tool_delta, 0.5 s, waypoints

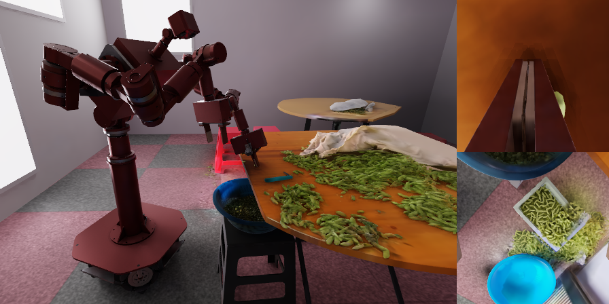R -41 259 844, 17 98 -4, 70 -15 -70, 74. L 125 412 978, 36 91 -21, -86 41 31, 0. Camera 428, 0 34 94, 100 0 0

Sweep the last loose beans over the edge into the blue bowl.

R500498503500499499501 L501529488500499501500
